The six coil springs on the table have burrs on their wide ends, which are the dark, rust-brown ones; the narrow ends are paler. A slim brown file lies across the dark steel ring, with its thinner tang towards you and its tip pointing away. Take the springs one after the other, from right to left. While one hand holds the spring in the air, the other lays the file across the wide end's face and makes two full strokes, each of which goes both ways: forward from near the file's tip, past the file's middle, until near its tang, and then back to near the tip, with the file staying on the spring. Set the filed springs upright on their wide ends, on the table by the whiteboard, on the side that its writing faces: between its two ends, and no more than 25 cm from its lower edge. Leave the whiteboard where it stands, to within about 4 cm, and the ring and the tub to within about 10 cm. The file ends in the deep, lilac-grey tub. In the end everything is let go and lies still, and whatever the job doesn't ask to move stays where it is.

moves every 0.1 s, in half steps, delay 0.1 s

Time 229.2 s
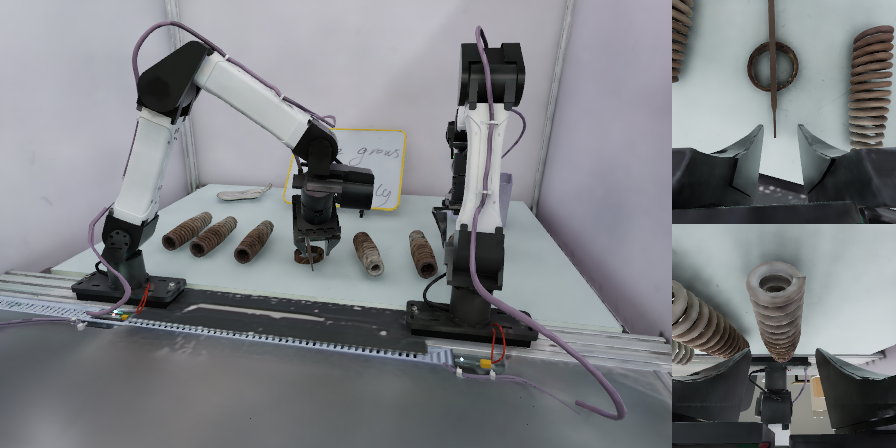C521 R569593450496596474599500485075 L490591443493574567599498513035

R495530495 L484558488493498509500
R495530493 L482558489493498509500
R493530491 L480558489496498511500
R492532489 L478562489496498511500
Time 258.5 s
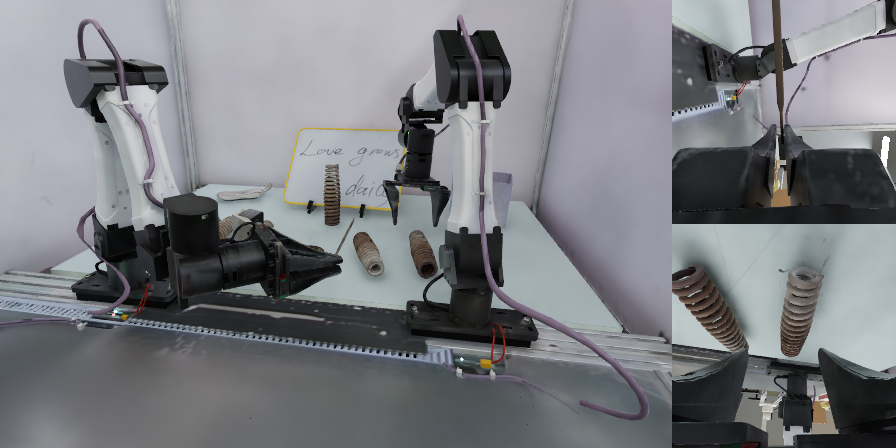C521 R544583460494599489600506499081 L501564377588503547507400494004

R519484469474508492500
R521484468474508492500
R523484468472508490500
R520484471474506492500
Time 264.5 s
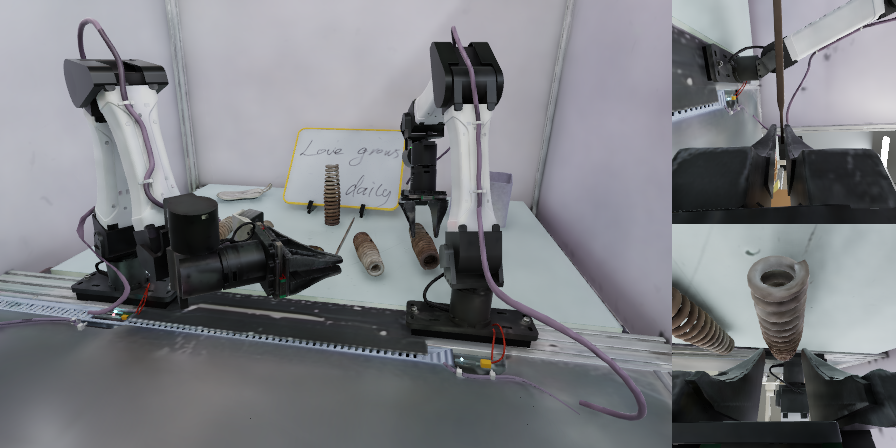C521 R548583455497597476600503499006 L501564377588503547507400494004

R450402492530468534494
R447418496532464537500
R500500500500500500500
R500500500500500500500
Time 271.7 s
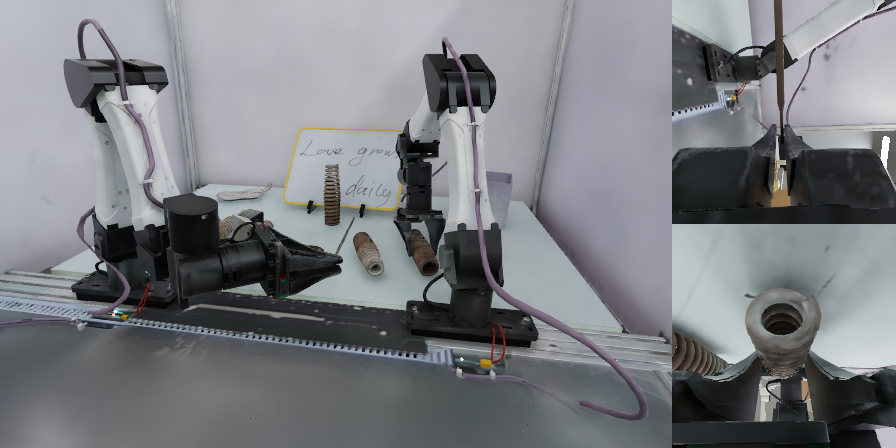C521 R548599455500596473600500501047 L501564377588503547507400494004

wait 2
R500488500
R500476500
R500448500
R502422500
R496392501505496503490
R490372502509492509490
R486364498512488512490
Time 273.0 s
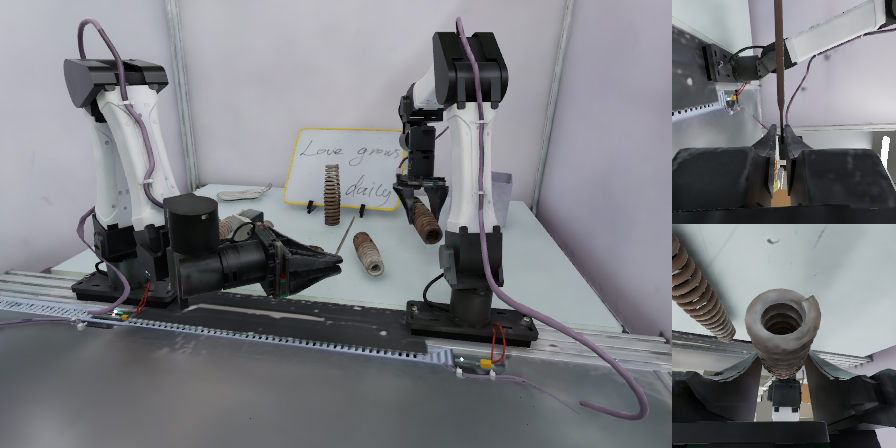C521 R546578455495598482599507512047 L501564377588503547507400494004

R442416493529464542490
R441424495531462544490
R439430498533462543490
R437434496533460545490
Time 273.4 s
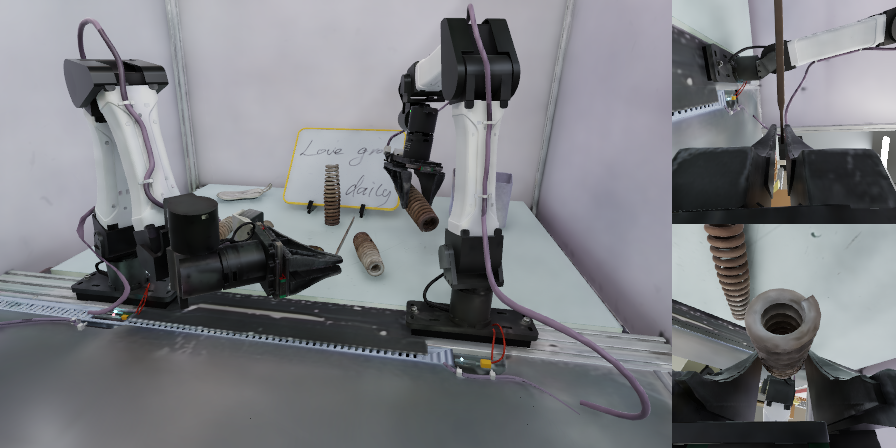C521 R540569454483598492594519529047 L501564377588503547507400494004

R435440496533460545490
R434446494534460547490
R433448496534460547490
R429448499536460549490
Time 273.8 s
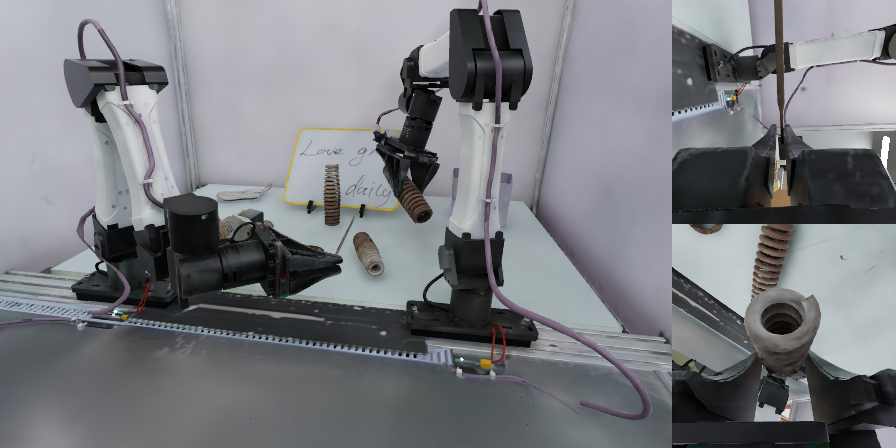C521 R534563452468595499584528547047 L501564377588503547507400494004

R428446503538460549490
R425444502540460550490
R424442504541460552490
R424440504541460552490
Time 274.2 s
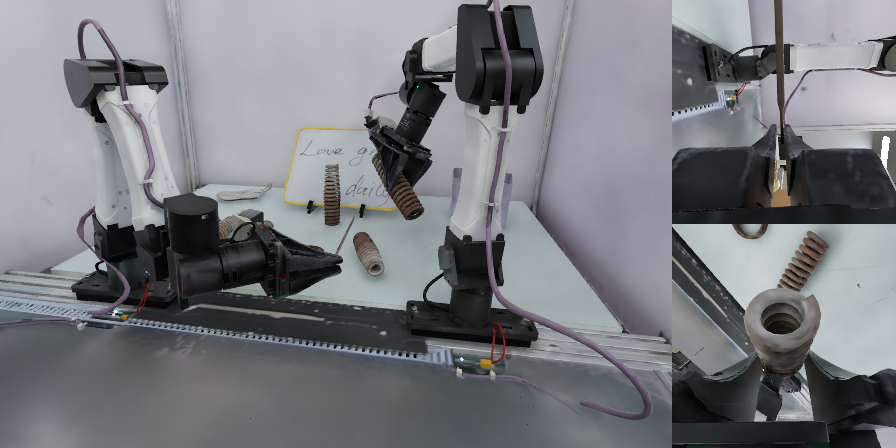C521 R529559450454589504570533563047 L501564377588503547507400494004

R422438504541458554490
R422438504543458554490
R419436503543458556490
R419432503546458558490
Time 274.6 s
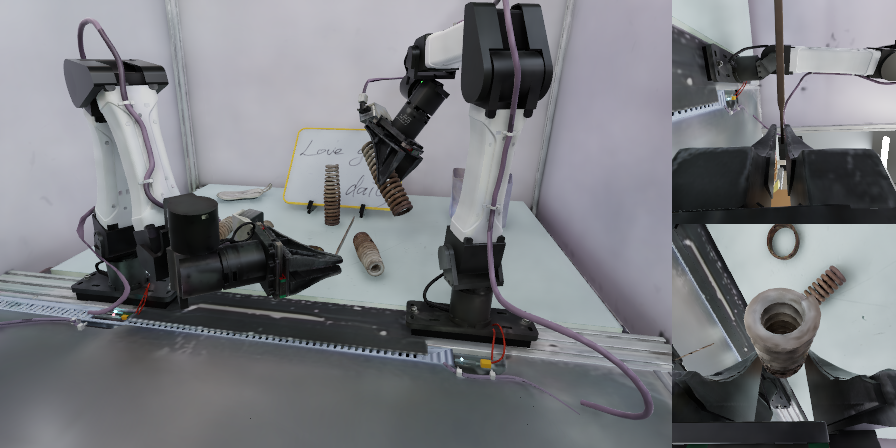C521 R522555449440580506554535577047 L501564377588503547507400494004

R419428501546456558490
R419426501546456560490
R419424499546456560490 L507500519500494500497
R419422499546456560490 L514500540500488500497
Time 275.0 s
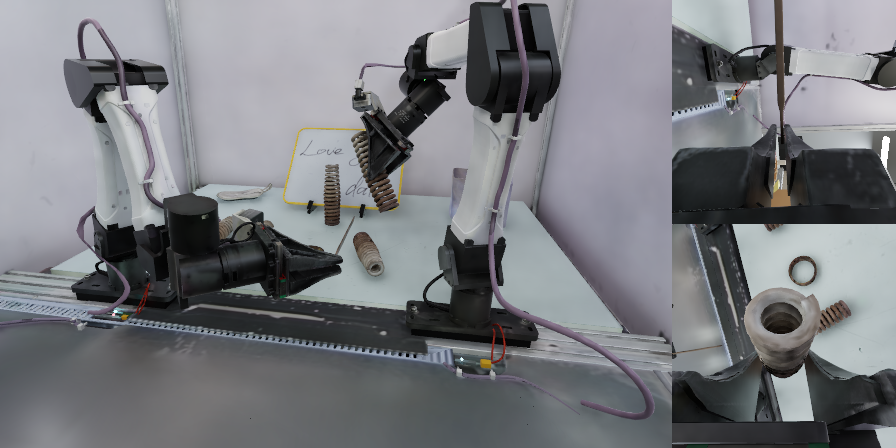C521 R516551448427569505535531588047 L501564377588503547507400494004

R425422498544458558490 L522500565500482500497
R429422497543460556490 L528500587500476500497
R435424496539464555490 L528500589500474500497
R436424492539464553490 L522500588500476500497
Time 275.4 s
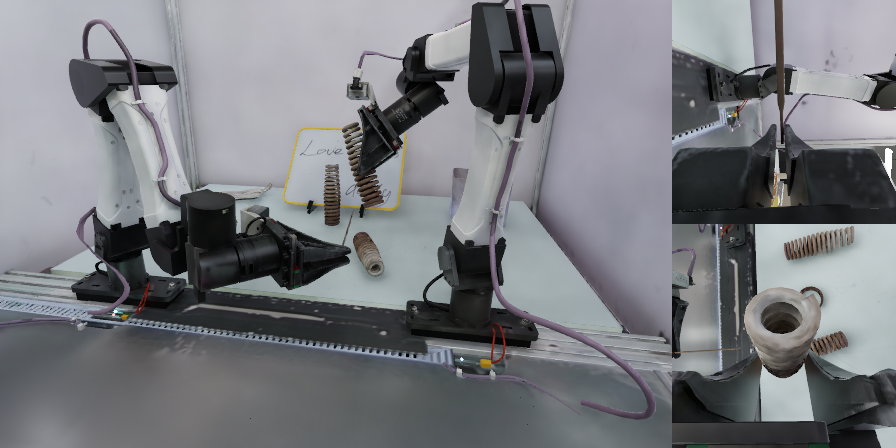C521 R510548448418558502518524595047 L505564389583503556507400495004

R436422492539464553490 L518500588500476500497
R438422490539464553490 L516500587500476500497
R442424491534468551490 L512500589500476500497
R448426490532470550490 L510502590500476500497
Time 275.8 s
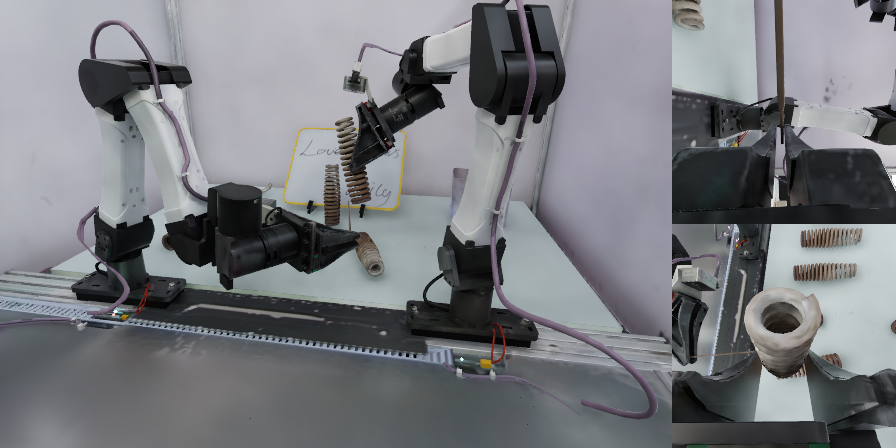C521 R505545447413549497505516599047 L508564403574503567508400496004

R452426489530472548490 L508500588500476500497
R458430488525476543490 L504500588500476500497
R462434490522480539490 L501502581502478500497
R466436491518484536490 L499502569502482500497
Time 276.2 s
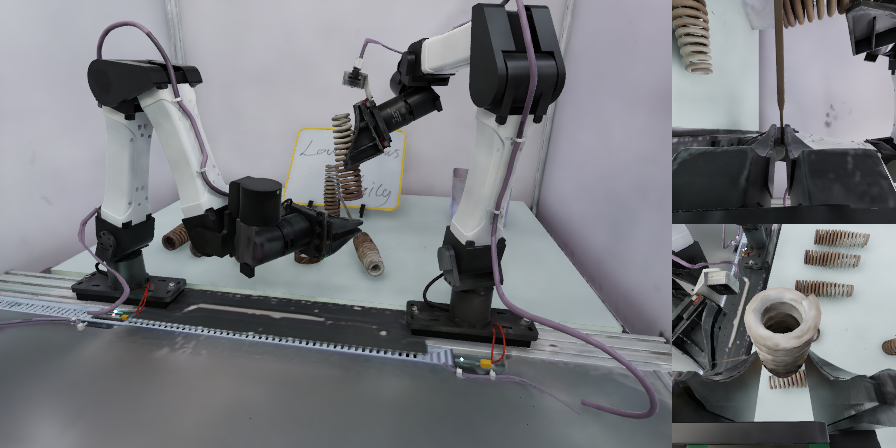C521 R503544447410544495499510600047 L509564417565503576508400497004

R470438491515484534490 L499502557500486500497
R470438491515486532490 L498504539500490502497
R472438488515486532490 L497504533500492502497
R472442488513486530490 L496504527500494502497
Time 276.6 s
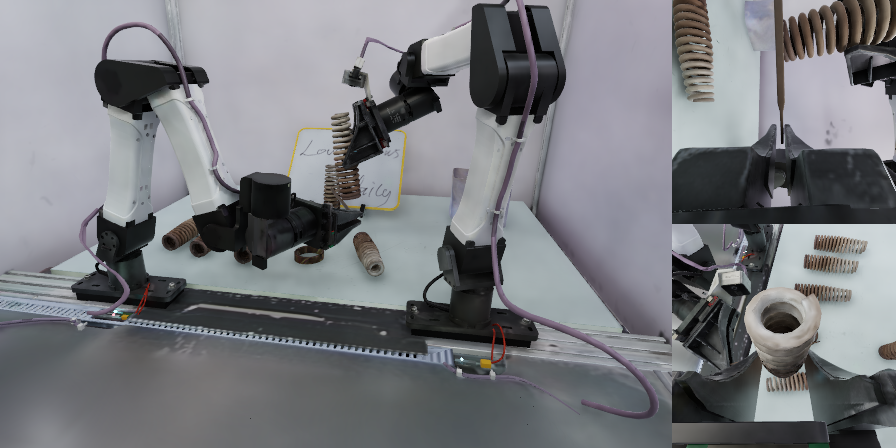C521 R502543447409542496498506600047 L509563424559503581508400497004

R475448486509486529490 L496504527500494502497
R480462489501488522490 L498504527
R487474494501492516490 L498506523500496502497
R491480497500496510490 L498504523500496502497
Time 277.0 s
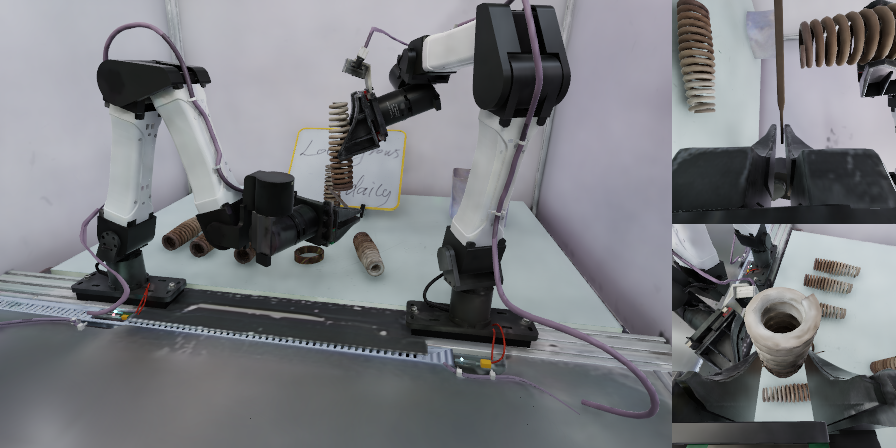C521 R500538446406533492493502600047 L509563428556503583508400498004

R496486501499498506490 L497504521500496502497
R498492502 L497504519
R500496502 L498506512
R501498504 L499504506
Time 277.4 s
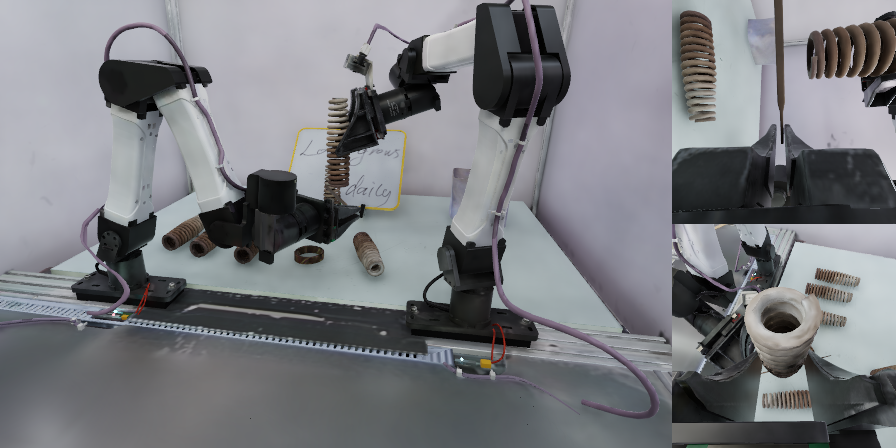C521 R499536445405530491491501600047 L508563430554503584508400498004

L498504502
R503502504 L498504502
R502504502 L498504502
R502506502 L498506502
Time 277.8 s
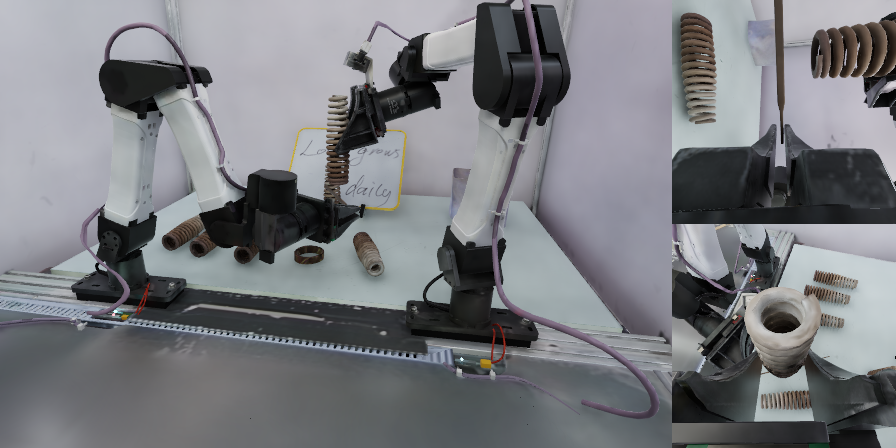C521 R499535446405530491491501600047 L508563431554503584508400498004

R502506500 L498504502
R502506500 L498504502
R502504500 L498504500
R502504500 L498504500
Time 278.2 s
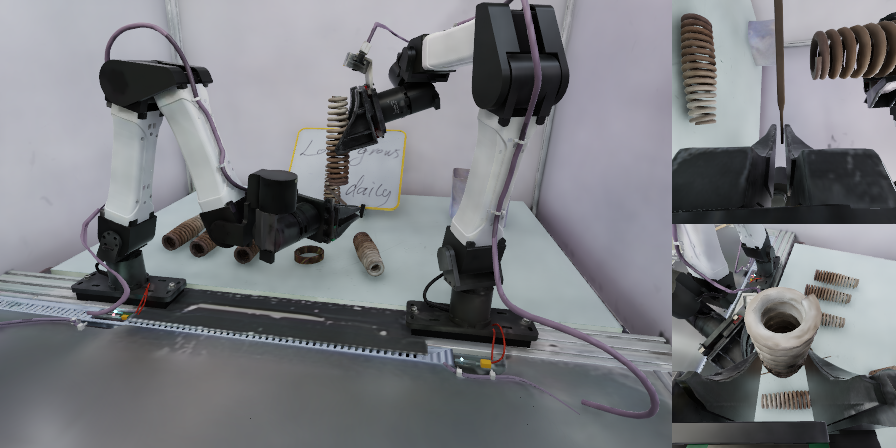C521 R499536446405530491491501600047 L508564431554503584509400498004

hold
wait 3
L502488473499506496497
L505476444497514492497
L504476447497512492497
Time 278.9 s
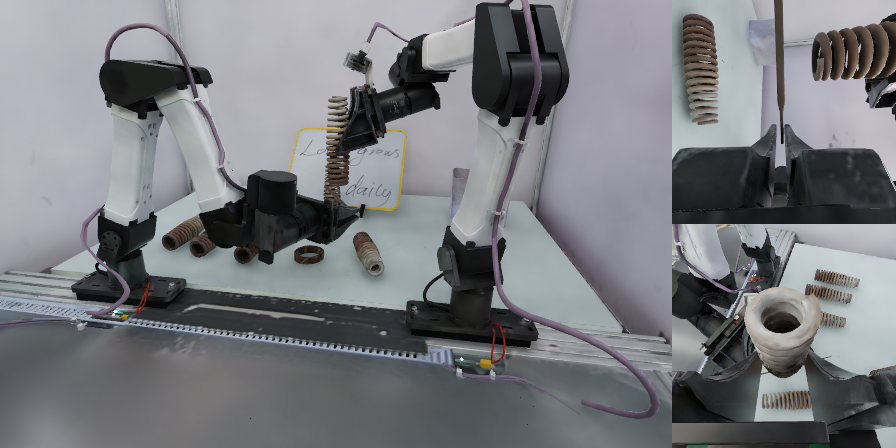C521 R499536446405530491491502600047 L508564430555503583509400497004

L504468437496516490497
L503462445496514488497
L503460445494514489497
L502460447494512487497
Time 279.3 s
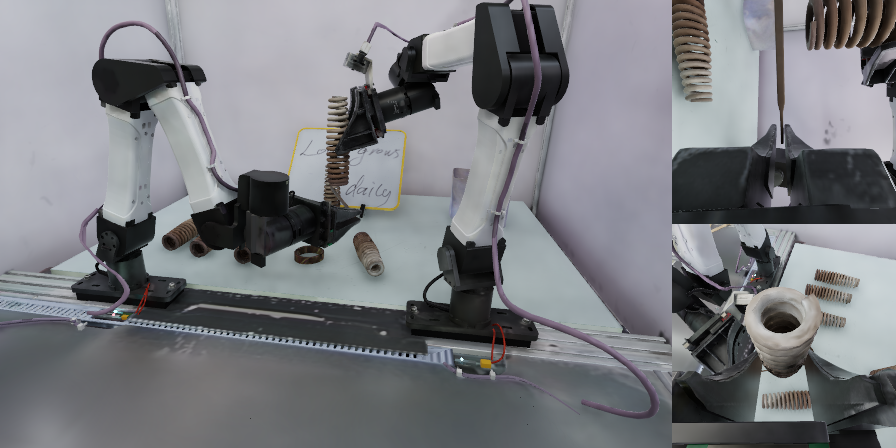C521 R499536446405530491491502600047 L509562421562502579507400497004

L503462455494510489497
L504466461494508489497
L504470473494506491497
L503462469494506487497
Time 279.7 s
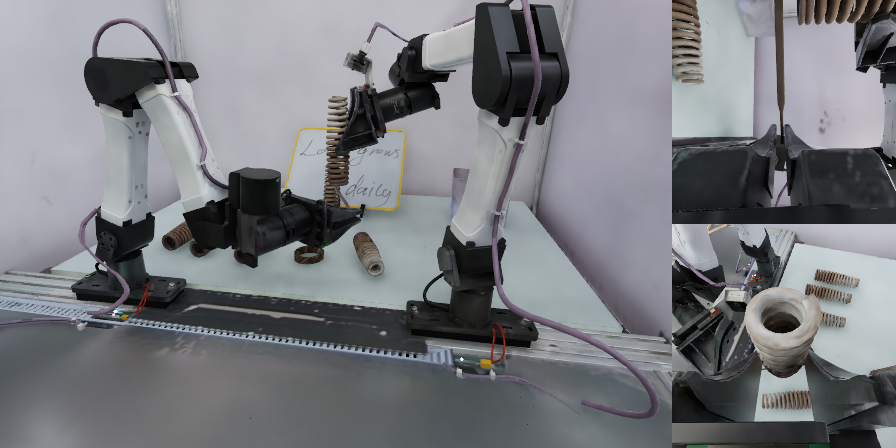C521 R499536446405530491491502600047 L508560416565502576506400498004

L502454463492508485497
L503456465492508485497
L504460475494506487497
L504466485494502489497
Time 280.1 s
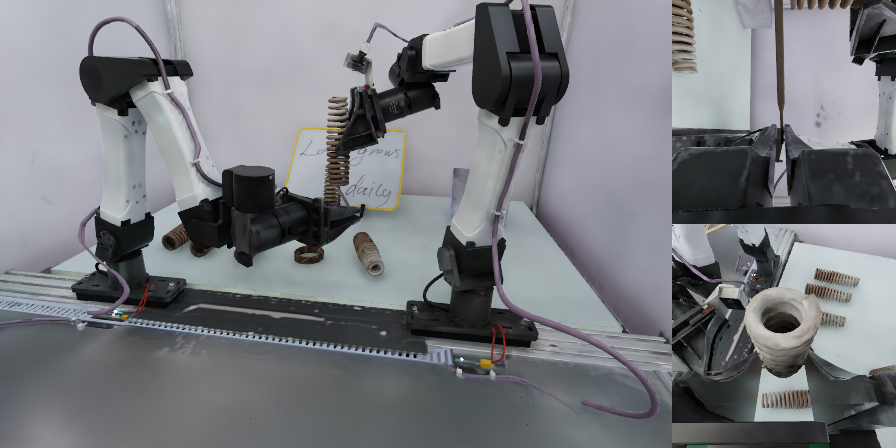C521 R499536446405531491491502600047 L508558413568501574503400499004

L506472487494502491497
L506472489494500491497
L506472487494502491497
L504476489494500491497
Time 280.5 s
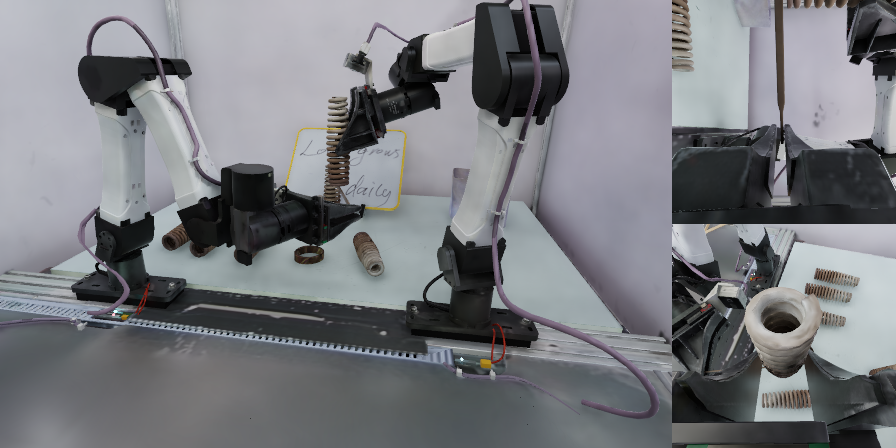C521 R499536446405531491491502600047 L509556413568501573502400499004

L503484491497500492497
L501490496
L502490498
L502492500
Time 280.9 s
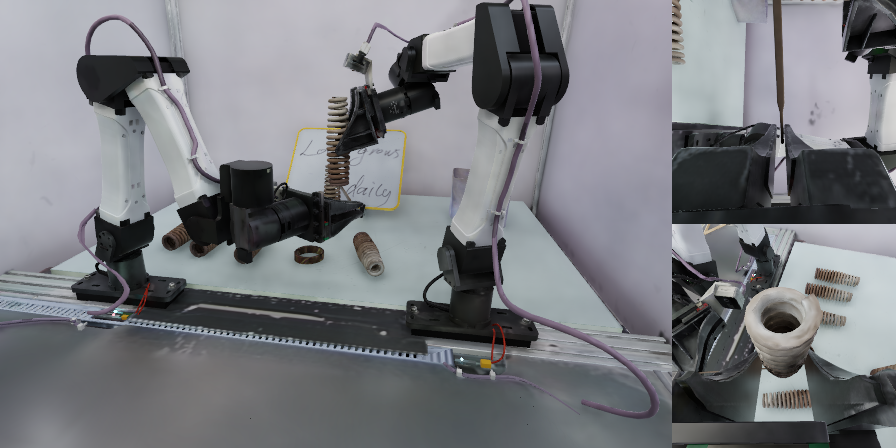C521 R499536446405531491492502600047 L509555411569500573500400500004

L502492500
L500494500
hold
hold
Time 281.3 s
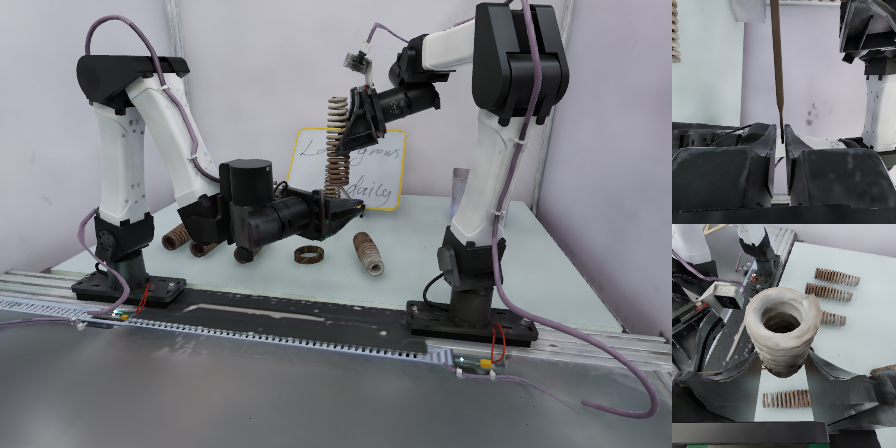C521 R499536446405531491492502600047 L509554411569500573498400501004

hold
hold
hold
L500504500
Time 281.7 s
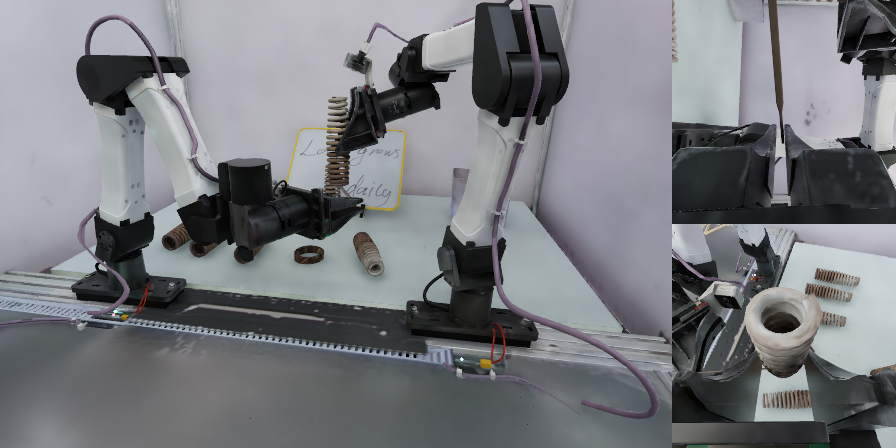C521 R499536446405531491492502600047 L509554411568499573498400501005

L502504500
L502506526500494502496
L504506552501486504496
L503506581500478502496
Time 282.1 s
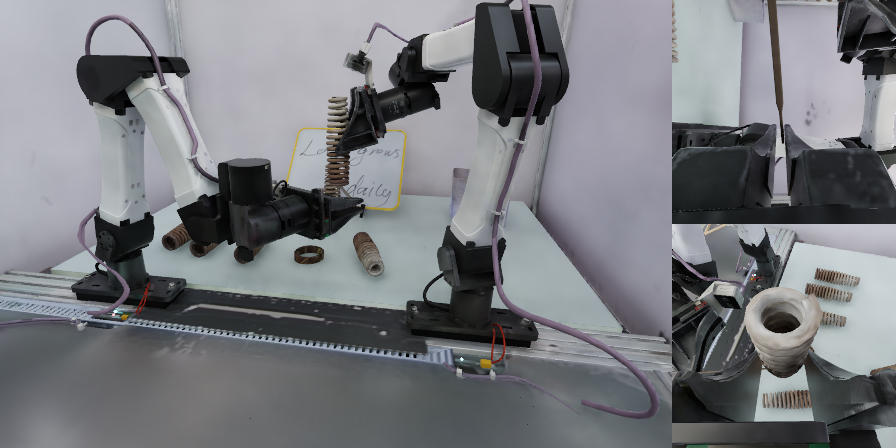C521 R499536446405530491491502600047 L509554412568499573498400501005

L500506601500474502496
L496508606501472504496
R501502496 L490508605500472502496
R501504496 L486508605498472502496
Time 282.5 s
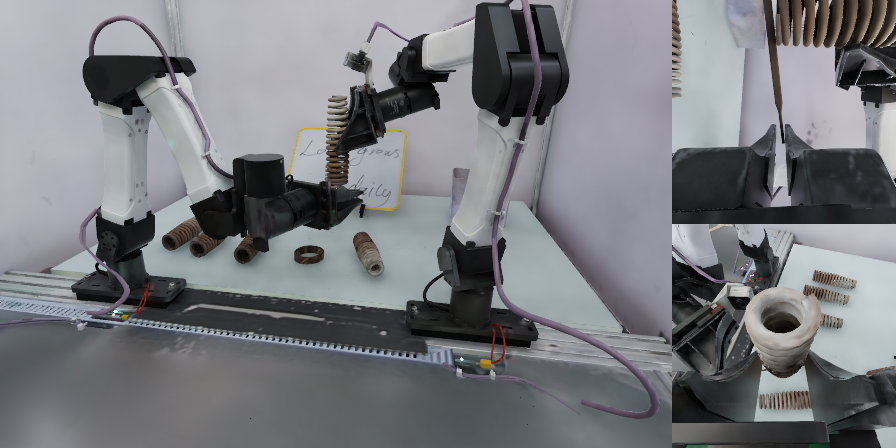C521 R499536446405530492491500600047 L509554426558499582499400500005

R503504493 L485506600498474500496
R503506495 L486502577498480498496
R503506495 L488498553497486496496
R502506498 L496496499497500494496
